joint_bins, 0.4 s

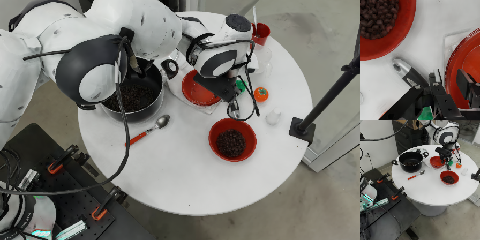R joints -5 55 -7 -84 7 138 -16, 683 -141 82, -4 -1 -100, -2 100 -1, 28. Camera 181 -385 950, 35 30 -89, 65 -76 0

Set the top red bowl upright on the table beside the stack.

128 127 129 126 128 130 128 80
